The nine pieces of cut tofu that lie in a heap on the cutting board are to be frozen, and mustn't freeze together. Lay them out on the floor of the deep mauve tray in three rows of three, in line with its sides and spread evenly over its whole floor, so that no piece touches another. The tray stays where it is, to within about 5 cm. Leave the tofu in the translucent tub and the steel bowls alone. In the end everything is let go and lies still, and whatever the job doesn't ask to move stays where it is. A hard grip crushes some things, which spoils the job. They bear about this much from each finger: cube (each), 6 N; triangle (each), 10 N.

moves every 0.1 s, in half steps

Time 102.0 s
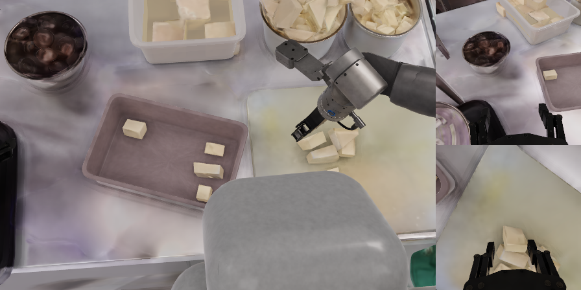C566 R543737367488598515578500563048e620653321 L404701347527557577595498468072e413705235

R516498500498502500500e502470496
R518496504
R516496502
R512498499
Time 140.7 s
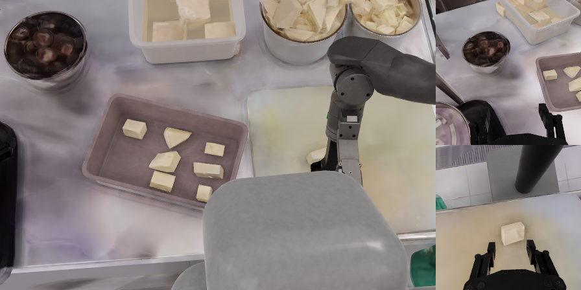C566 R552745331498587450400500504046e604640329 L404701347527557577595498468072e413705235

R493520473e517522496
R497528492e512532501
R498526498
R496522500
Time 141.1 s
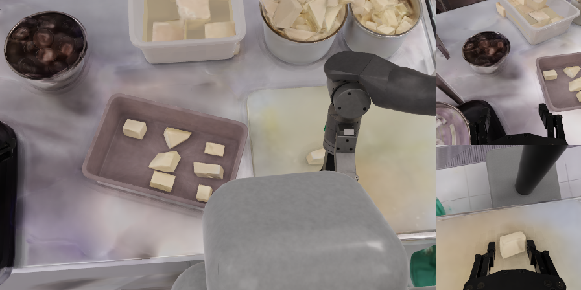C566 R552750329498587450400500503046e606644330 L404701347527557577595498468072e413705235

R496512502502500500495
R498504500502500500495
R498498502500500502495
R498498502500502500495
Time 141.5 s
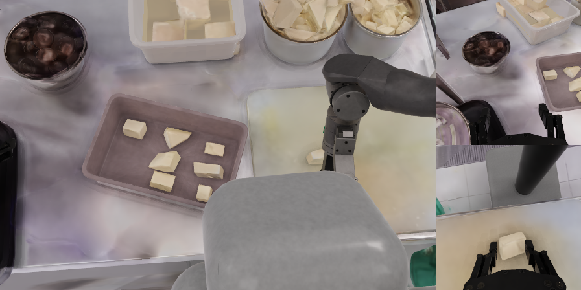C566 R551751329498587450400500503040e606644330 L404701347527557577595498468072e413705235

R498500504500502500495
R498500502500500500495
R498498500500500500495
R500500500500500500495
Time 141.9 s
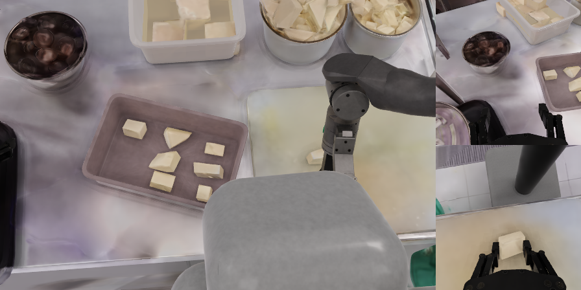C566 R551751329498587450400500504034e605645330 L404701347527557577595498468072e413705235

R500500500500500500495
R500500502500500500495
R500500502500500500495
R500500500500500500495
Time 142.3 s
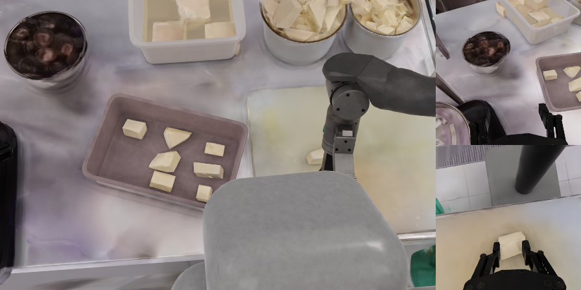C566 R551751329498587450400500504032e606644330 L404701347527557577595498468072e413705235

R500488498500500500509
R500478498
R500460504
R500444504
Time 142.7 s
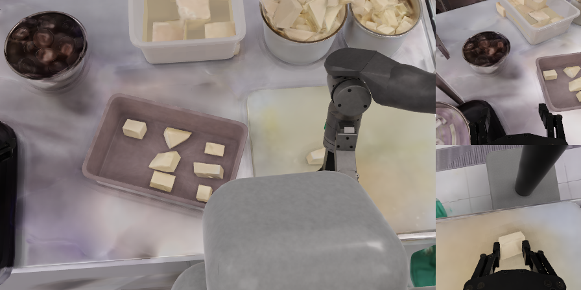C566 R551745328499586449400500504032e606642329 L404701347527557577595498468072e413705235

R499464506
R501488506
hold
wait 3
R500474500498516498500
